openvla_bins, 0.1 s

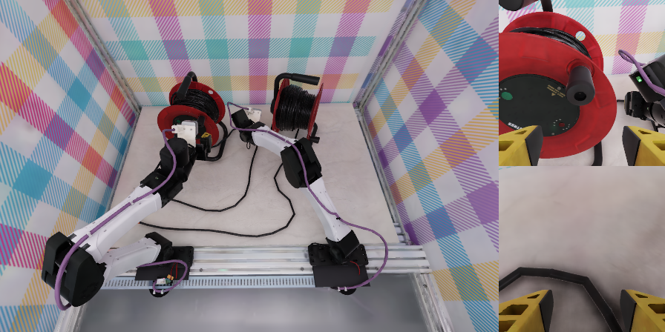R 20 -176 1057, 16 -29 94, 98 18 -11, 49. L -179 -105 759, 11 -70 70, 99 10 -6, 57. Camera 858, -1 -50 -86

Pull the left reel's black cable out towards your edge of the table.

128 128 128 128 128 128 131 128 128 128 128 128 128 158
